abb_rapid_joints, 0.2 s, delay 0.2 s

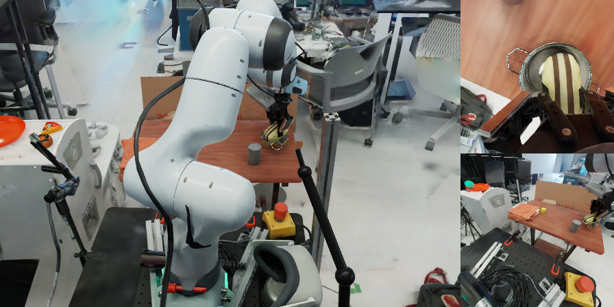R joints -18 39 1 -96 -3 136 41, 649 -197 48, -1 0 -100, 83 56 0, 35. Camera -554 -116 845, 80 6 -60, 7 -100 0
MoveAbsJ [-18.1,38.8,1.3,-96.4,-2.8,135.7,40.6], vmax, fine, tool0;
g_MoveTo 34.9;

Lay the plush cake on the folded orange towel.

MoveAbsJ [-16.8,29.9,2.1,-100.0,-2.6,130.0,42.0], vmax, fine, tool0;
g_MoveTo 0.5;
